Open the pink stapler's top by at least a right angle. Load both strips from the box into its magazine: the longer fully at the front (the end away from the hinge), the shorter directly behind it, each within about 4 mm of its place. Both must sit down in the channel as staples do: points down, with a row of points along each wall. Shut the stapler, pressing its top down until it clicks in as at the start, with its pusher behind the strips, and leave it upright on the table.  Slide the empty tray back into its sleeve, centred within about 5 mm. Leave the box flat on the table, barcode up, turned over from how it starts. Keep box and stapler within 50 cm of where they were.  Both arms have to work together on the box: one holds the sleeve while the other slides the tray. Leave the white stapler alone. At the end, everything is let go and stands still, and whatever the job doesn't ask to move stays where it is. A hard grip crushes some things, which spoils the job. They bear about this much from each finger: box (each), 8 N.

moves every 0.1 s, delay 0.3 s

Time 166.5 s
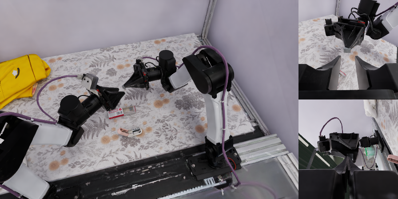C555 R472656373403501474508596474000 L471655369567491574571477433032

L506502509499500501495
L505503506499500501495
L503503504
L501503503
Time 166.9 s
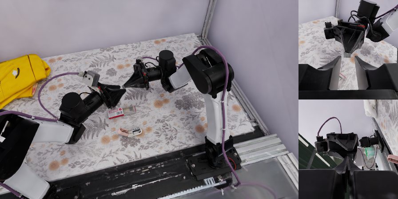C555 R472656373403501474508596474000 L472654371567491573570477433027

L500502503
L500501503
L500501503
L500501502
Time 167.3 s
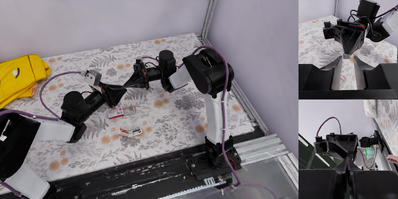C555 R472656373403501474507596474000 L473655371568492573570477433026

hold
hold
hold
hold
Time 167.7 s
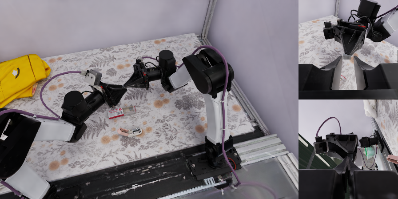C555 R472656373403501474508596474000 L473655372567492574571477433026

L500500500500500500495
L500500500500500500495
L500500500500500500490
L500500500500500500490
L500500500500500500491
L500500500500500500494
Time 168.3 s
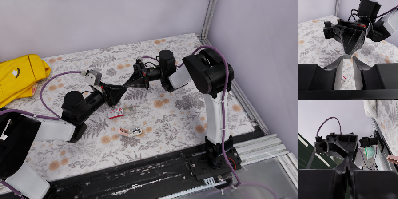C555 R472656373403501474508596474000 L473655372567492574571477433019

L500500500500500500495
L500500500500500500495
L500500500500500500505
hold
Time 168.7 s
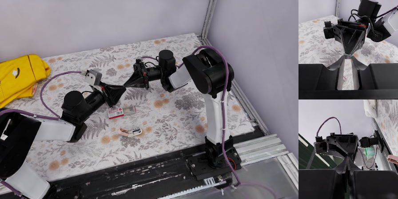C555 R472656373403501474508596474000 L473655372567492574571477433015

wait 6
R501500499500500500514
R501500500500500500509
R501500499500500500508
R501500499 L500497500
R500500499 L500497500
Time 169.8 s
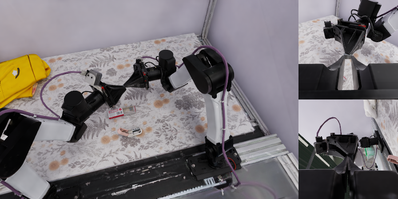C555 R472656374403501475507596474011 L473656372567493574571477433015

R501500499 L500498500
L500498500
R506500500 L500498500
R511500501 L500498500
R516500504 L500498500
R521501507500500499500 L500498500
R517502510505501492500 L500498500
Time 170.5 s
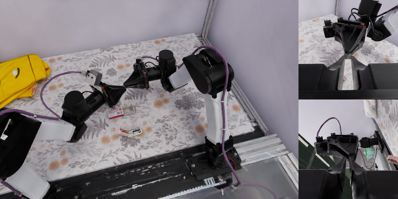C555 R472656373403501474507596474009 L473656372567493574571477433015

R511504511509502486500 L500498500
R505501511514502481500 L503502494494499501500
R503503511517501478500 L505507489487498503500
R504512513517503473500 L508511483480496506500
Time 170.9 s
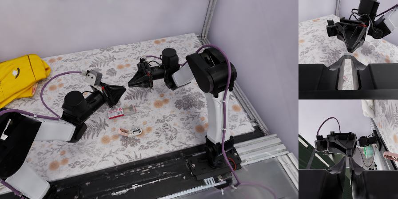C555 R476657377403505475511596476009 L473656372567493574571477434015

R506519512517504469500 L508513480476495507500
R507520510518503466505 L506518480472493508500
R508521508518502466505 L504528480468492509500
R509525505515502467505 L502536478465491510500
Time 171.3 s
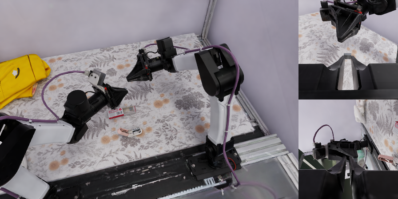C555 R474655382404521479523597491009 L476655368566502575573474437015

R508529503513502468500 L501537476465491510500
R507529505512502469500 L500535474466490510500
R505525510513502470500 L499532473466490510500
R506521514514503471500 L498529472467490510500
